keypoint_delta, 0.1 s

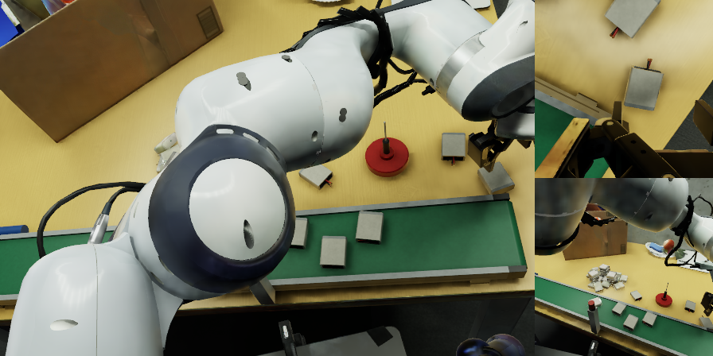R 213 787 482, 0 100 3, 88 -1 48, 68. Camera 871, -19 84 52, 98 22 0

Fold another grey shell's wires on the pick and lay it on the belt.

R507518512487499510510502477
